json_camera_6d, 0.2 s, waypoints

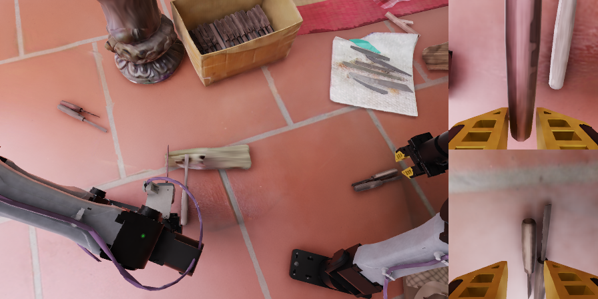R 486 42 686, -7 37 93, 27 90 -34, 24. L -142 180 609, -3 14 99, 100 1 3, 17. Camera 709, 3 -35 -94
{"right": {"position": [0.486, 0.042, 0.686], "rotation": [0.960, -0.230, 0.162, 0.273, 0.899, -0.342], "gripper": 0.024}, "left": {"position": [-0.142, 0.180, 0.609], "rotation": [0.004, -0.990, 0.144, 0.999, 0.009, 0.033], "gripper": 0.017}}

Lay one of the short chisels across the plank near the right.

{"right": {"position": [0.484, 0.043, 0.691], "rotation": [0.960, -0.233, 0.153, 0.272, 0.901, -0.339], "gripper": 0.042}, "left": {"position": [-0.143, 0.182, 0.612], "rotation": [0.004, -0.988, 0.157, 0.999, 0.010, 0.035], "gripper": 0.000}}
